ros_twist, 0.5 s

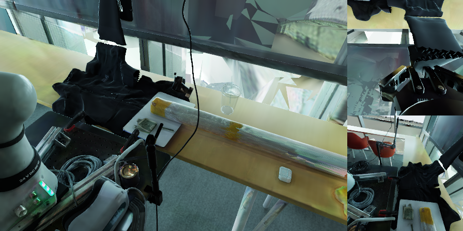R 807 218 411, 37 1 -93, -4 100 -1, 22. Camera -152 -544 745, 66 34 -67, 47 -89 0

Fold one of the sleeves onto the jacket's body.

twist: {linear: {x: 0.000, y: 0.000, z: 0.000}, angular: {x: 0.00, y: 0.00, z: 0.00}}
gripper: {position: 0.000}
